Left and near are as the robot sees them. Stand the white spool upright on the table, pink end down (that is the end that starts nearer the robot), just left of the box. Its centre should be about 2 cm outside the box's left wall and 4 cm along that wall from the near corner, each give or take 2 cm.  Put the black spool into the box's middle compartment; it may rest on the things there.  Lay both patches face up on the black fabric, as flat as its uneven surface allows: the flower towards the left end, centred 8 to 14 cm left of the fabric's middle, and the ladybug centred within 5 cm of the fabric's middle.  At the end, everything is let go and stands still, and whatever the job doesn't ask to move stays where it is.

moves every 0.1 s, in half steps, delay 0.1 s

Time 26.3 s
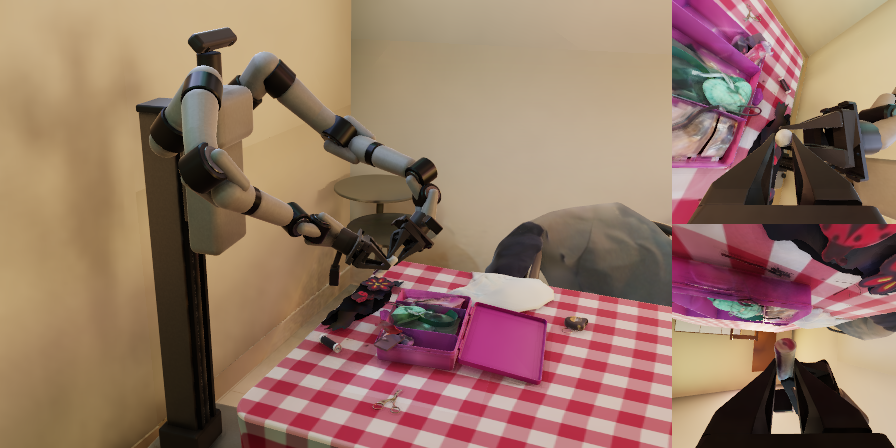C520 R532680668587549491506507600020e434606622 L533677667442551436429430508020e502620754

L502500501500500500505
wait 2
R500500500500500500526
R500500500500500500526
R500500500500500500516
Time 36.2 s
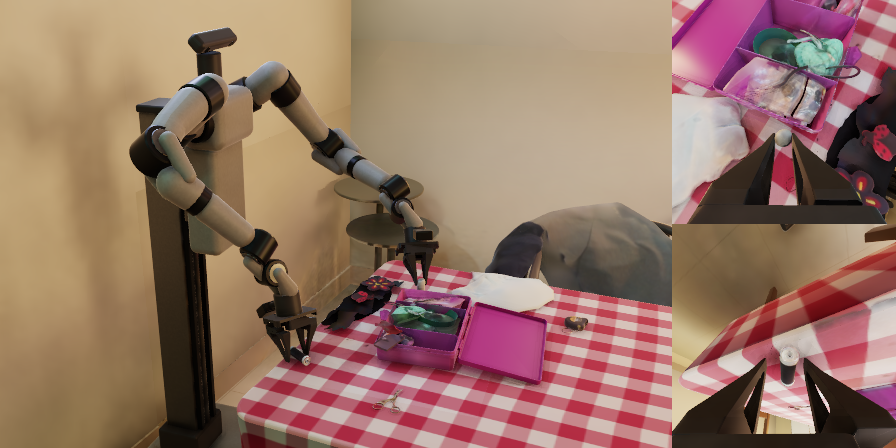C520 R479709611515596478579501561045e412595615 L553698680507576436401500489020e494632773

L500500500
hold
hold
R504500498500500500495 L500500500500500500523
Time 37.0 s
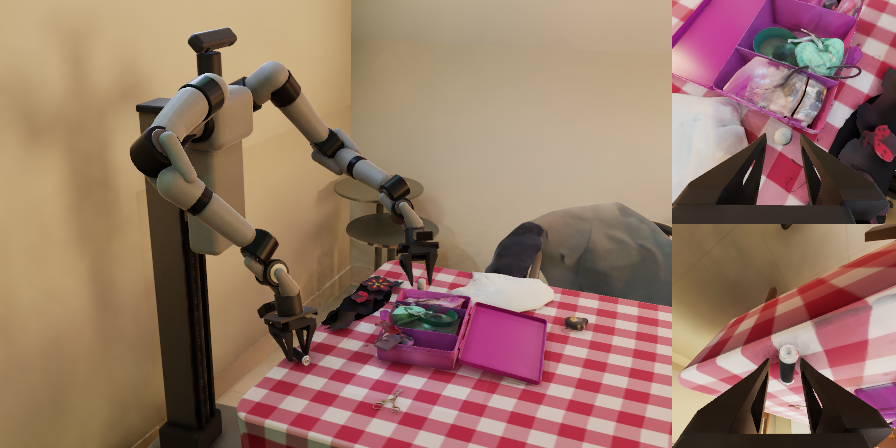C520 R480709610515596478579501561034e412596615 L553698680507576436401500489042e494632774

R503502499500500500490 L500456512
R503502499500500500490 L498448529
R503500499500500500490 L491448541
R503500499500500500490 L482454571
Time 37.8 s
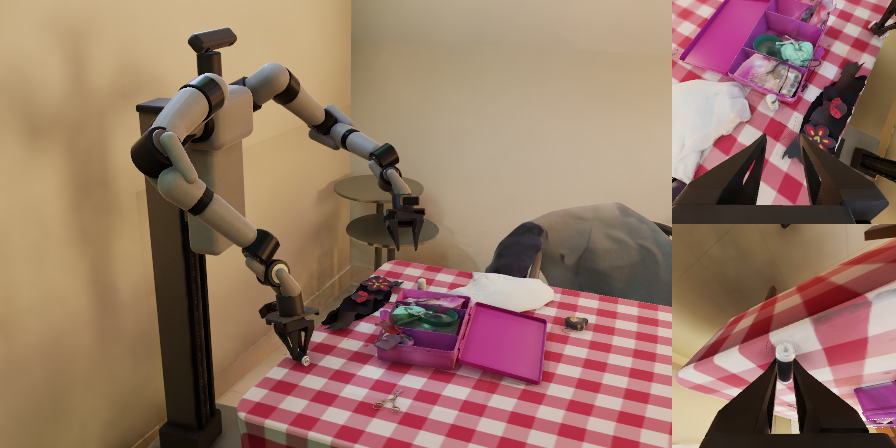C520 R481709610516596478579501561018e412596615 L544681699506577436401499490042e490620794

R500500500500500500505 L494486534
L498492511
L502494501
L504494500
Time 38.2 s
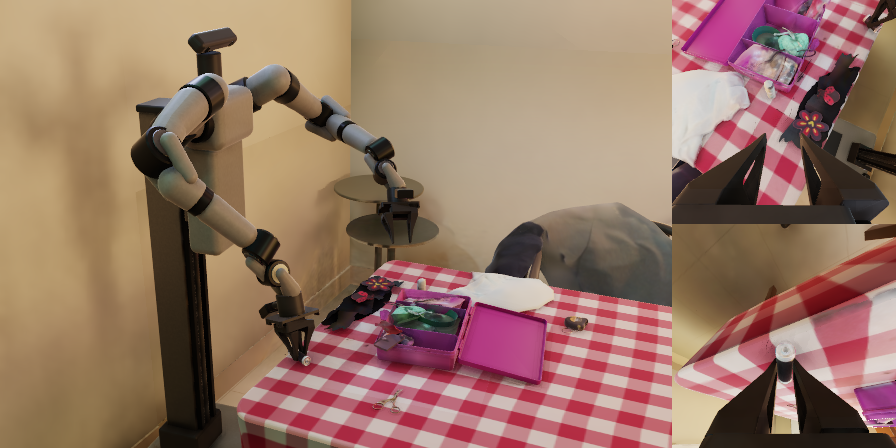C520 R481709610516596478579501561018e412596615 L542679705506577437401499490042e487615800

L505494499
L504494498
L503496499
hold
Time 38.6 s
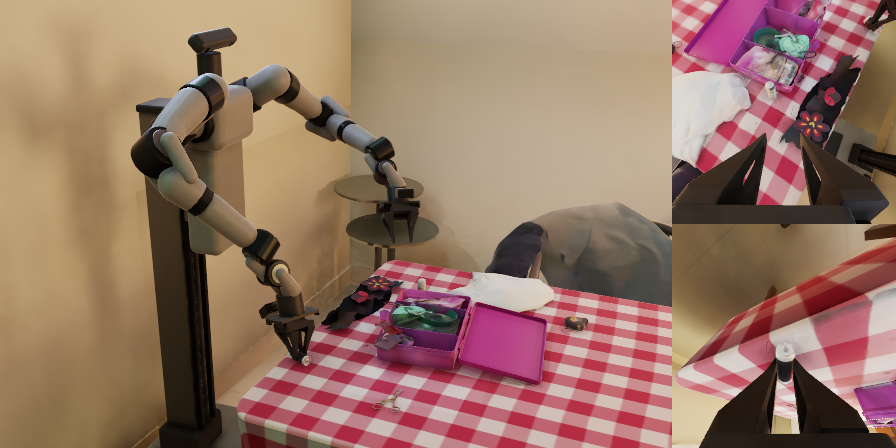C520 R481709610516596478579501561018e412596615 L543679704506577436401499489042e487615800

hold
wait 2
R500490500
R500478500
R500450500
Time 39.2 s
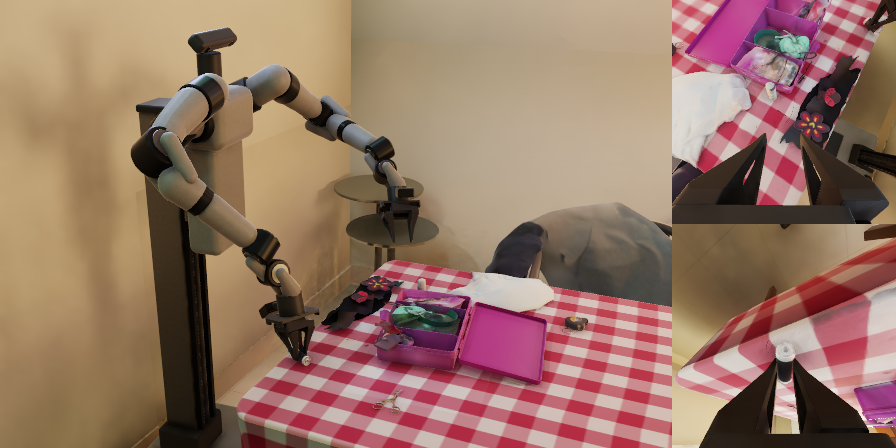C520 R481709610516596479579501561018e412595615 L543679704506576436401499489042e487615800

R502428497
R505418496
R507418497497498501500
R529432506496490502500
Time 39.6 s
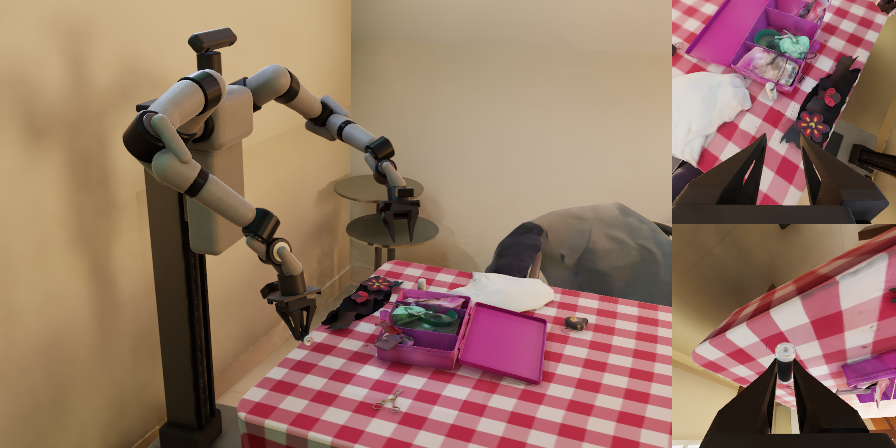C520 R482695610516596479579501561018e409588616 L543679704506576436401499489042e487615800

R554444512496484502500
R587460527495474501500
R607470535492468502500
R616482540493466503500
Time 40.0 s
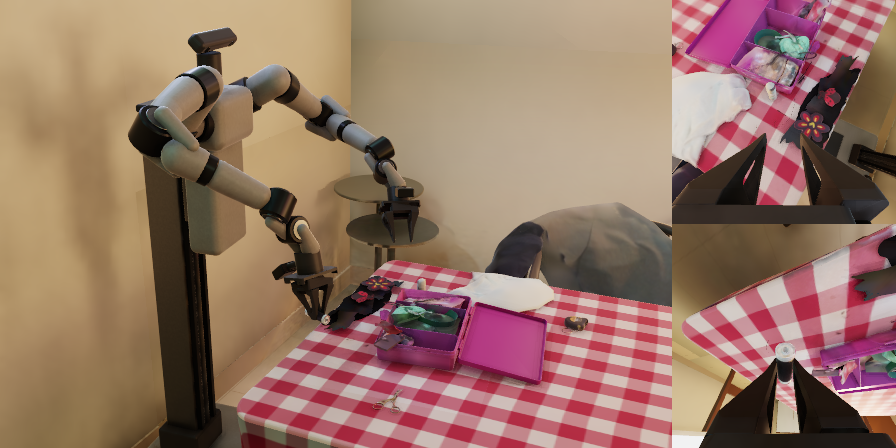C520 R493686613516596478570505571018e414587616 L543679704506576436401499489042e487615800

R618486544493464503500
R615496542492466502500e588560514
R612502547493466503500e590564525
R604518552495468504500
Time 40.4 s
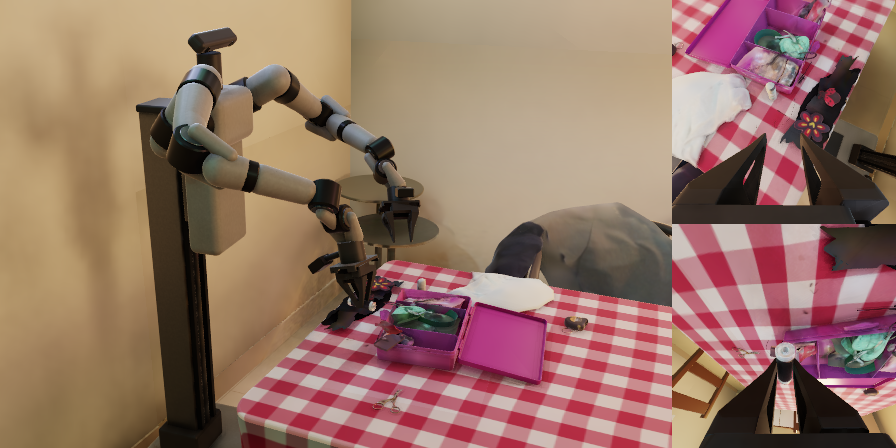C520 R518682620520595476551511585018e431596619 L543679704506576436401499489042e487615800

R595534556494470506500
R595532556498470503500
R598524555499470502500
R575530541497478501500
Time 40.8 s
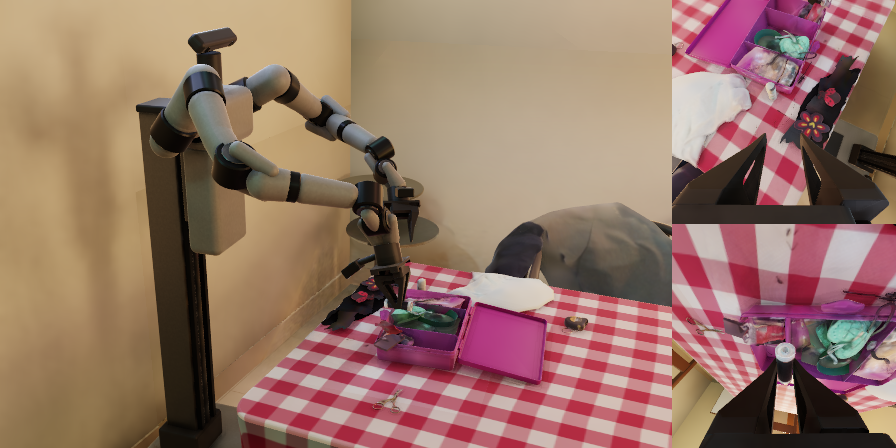C520 R537687627521595476531517593018e450606628 L543679704506576436401499489042e487615800

R555538536499484502500
R528548519502490501500
R506560506
R495562497
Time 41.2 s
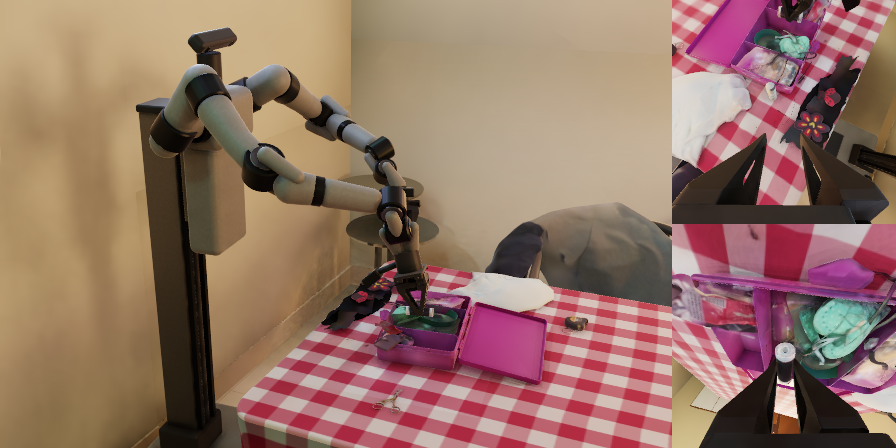C520 R547695631523595477521519596018e462611640 L543679704506576436401499489042e487615800

R497554493
R503538499
R505528503
R505520503
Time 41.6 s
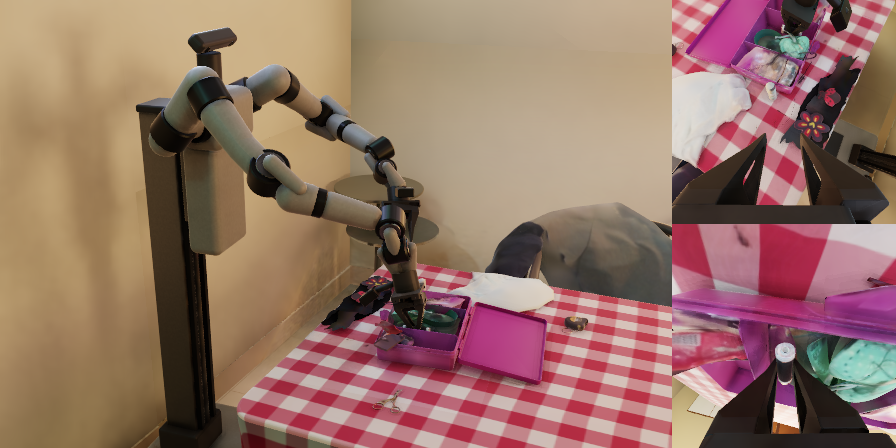C520 R545705630522595477521519596018e464615644 L543679704506576436401499489042e487615800

R503512502
R503506502
R504502500
hold
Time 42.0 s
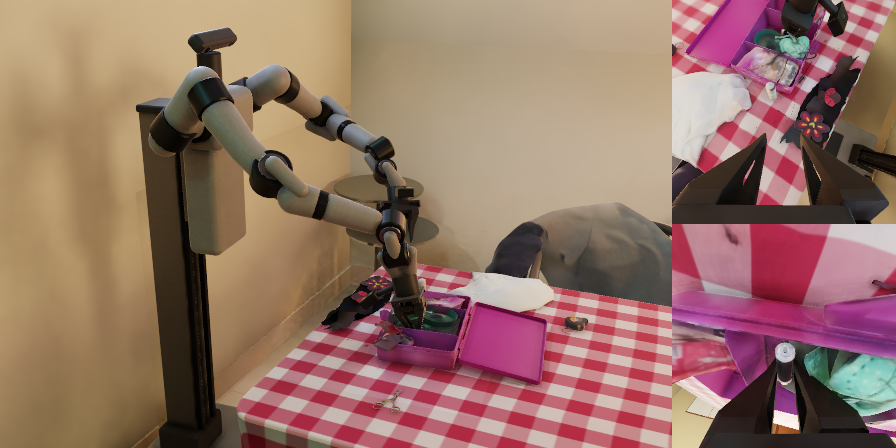C520 R546707630522595477521518596018e465616645 L543679704506576436401499489042e487615800

hold
hold
hold
hold
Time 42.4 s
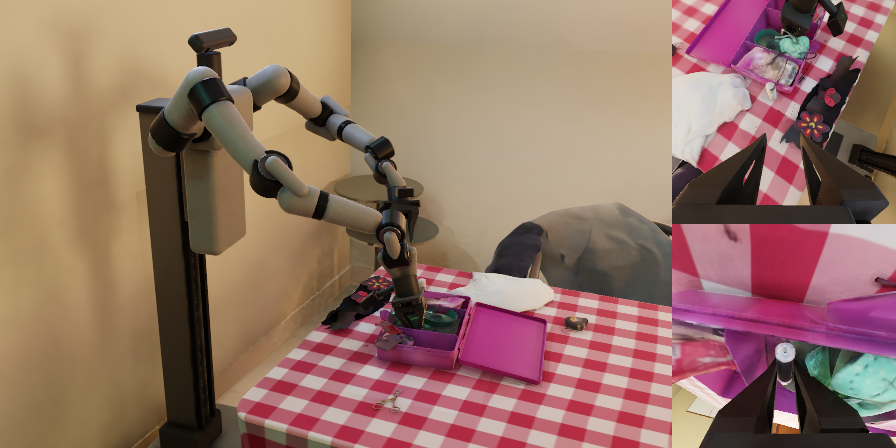C520 R546707630522595477522518596018e465616645 L543679704506576436401499489042e487615800

hold
hold
R500500500500500500514
R500500500500500500507
hold
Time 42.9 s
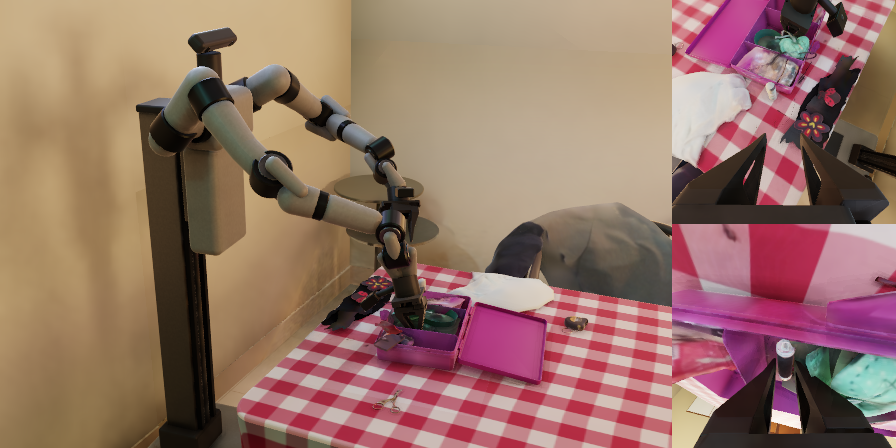C520 R546707630522595477522518596025e465616645 L543679704506576436401499489042e487615800

hold
hold
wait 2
R501492503
R501482503
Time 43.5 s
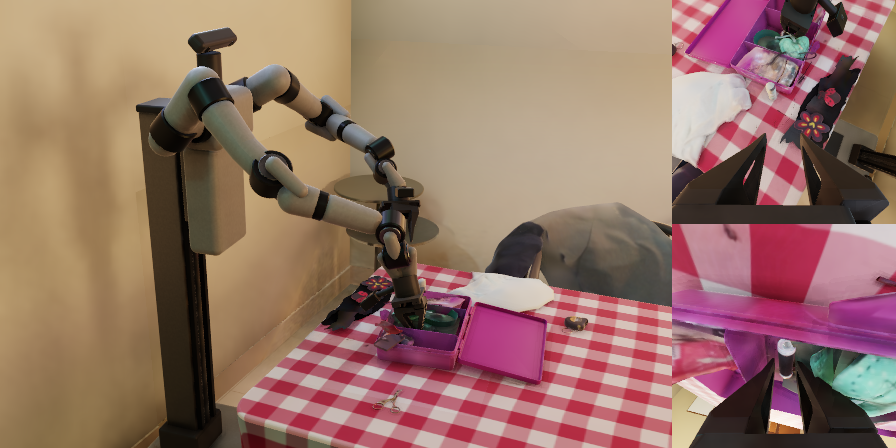C520 R546707630522595477522518596025e465616645 L543679704506576436401499489042e487615800

R501460505
R499444506
R489430503
R477426500
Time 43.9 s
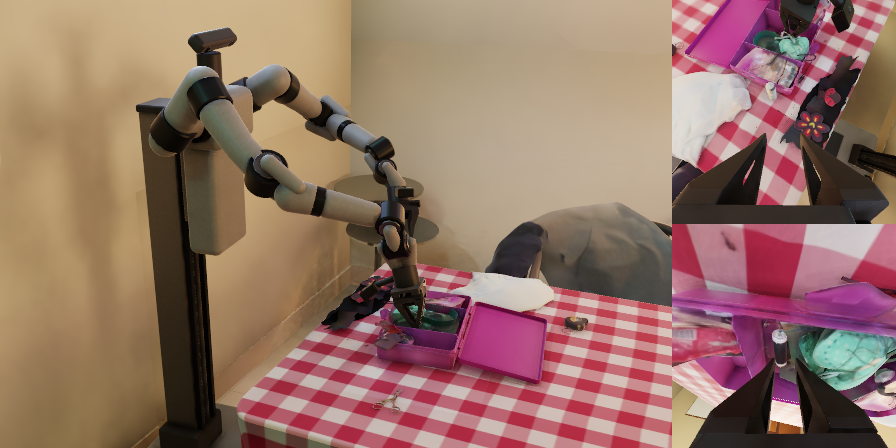C520 R546700634523595480522515596025e461614640 L543679704506576436401499489042e487615800

R438440490495500501500
R414448487493500503500
R407458483493502503500
R415458478495504501500
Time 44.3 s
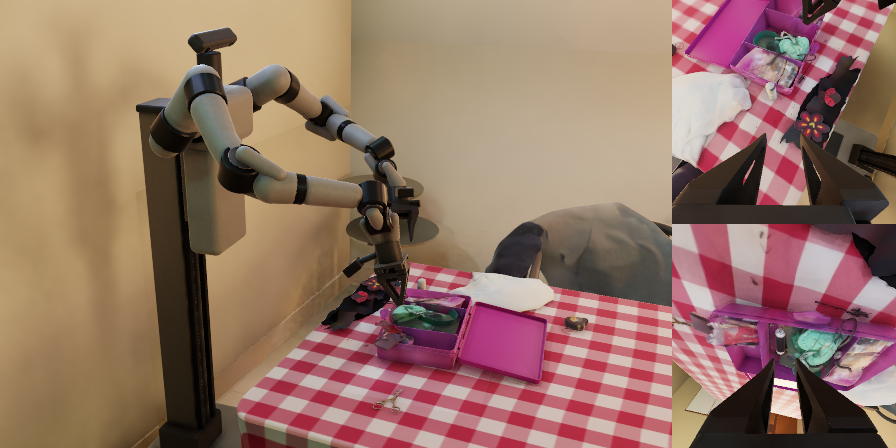C520 R534689637523595480521516597025e450607628 L543679704506576436401499489042e487615800

R439468484
R463480484
R483490490
R491496495
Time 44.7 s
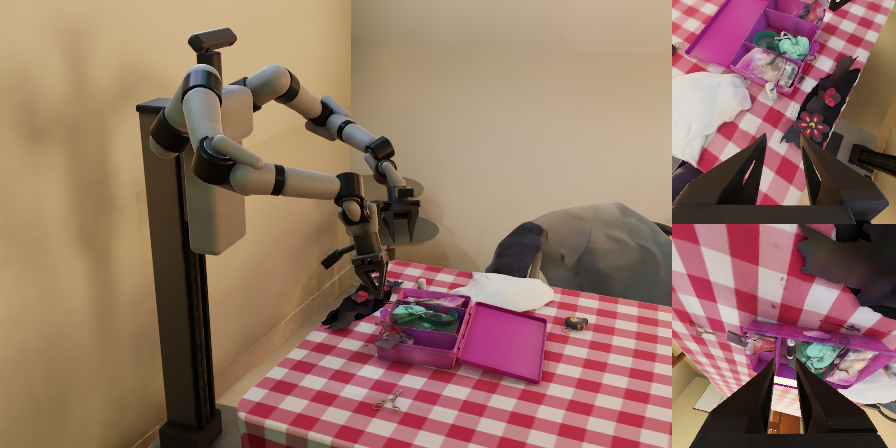C520 R524684635522595478522517596025e440601622 L543679704506576436401499489042e487615800

R497496493
R498496496
R498496496
R498496496
R498498496
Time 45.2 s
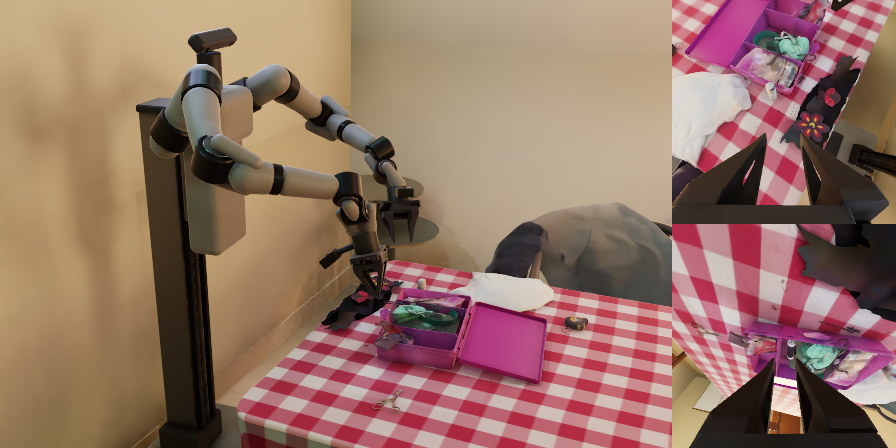C520 R523683635522595478522517596025e439601621 L543679704506576436401499489042e487615800

hold
hold
hold
hold
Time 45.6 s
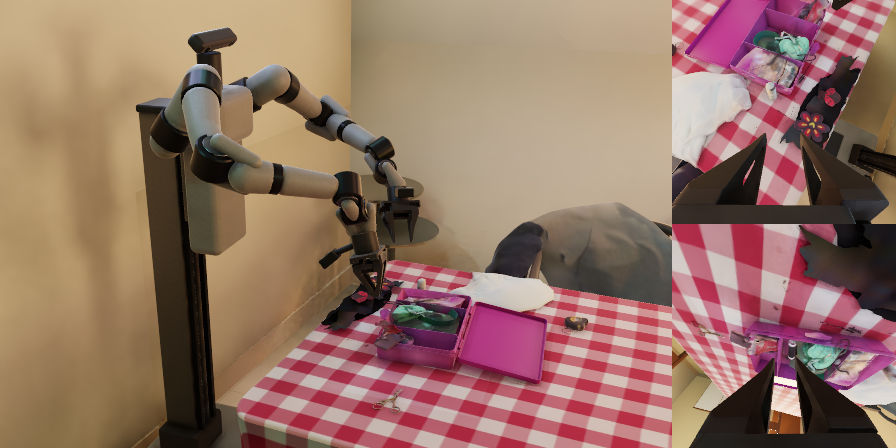C520 R523683635522595477522518596025e439601621 L543679704506576436401499489042e487615800

hold
hold
hold
hold
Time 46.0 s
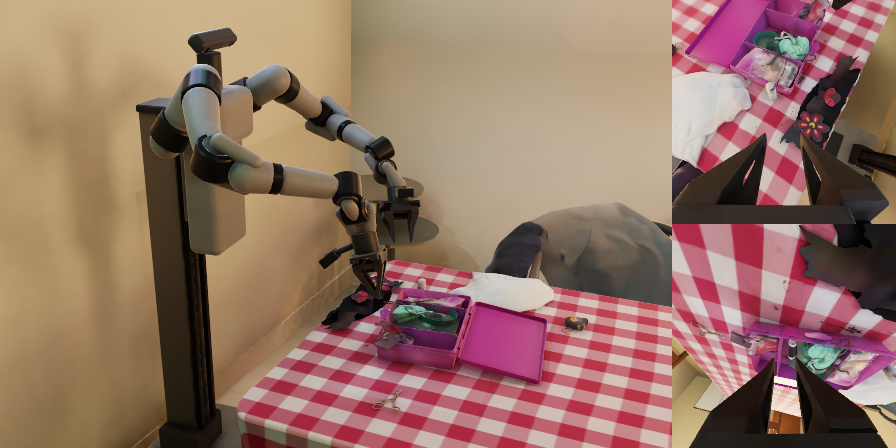C520 R523683635522595477522518596025e439601621 L543679704507576436401499489042e487615800

hold
hold
hold
hold
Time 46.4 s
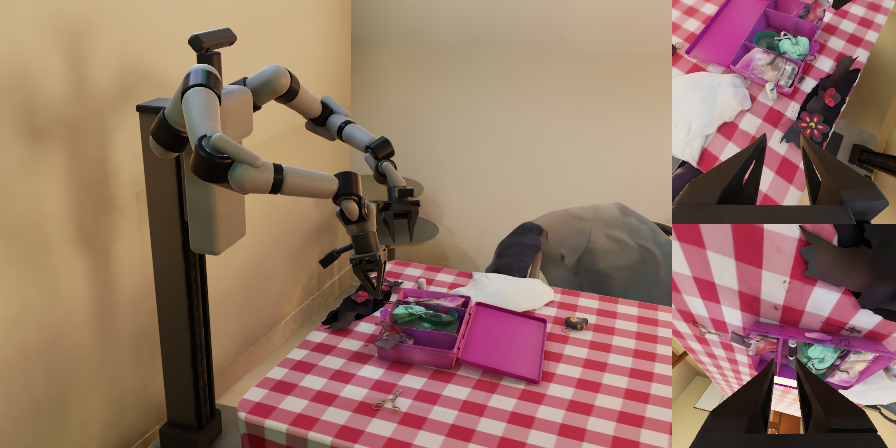C520 R523683635522595477522518596025e439601621 L543679704507576436401499489042e487615800

done
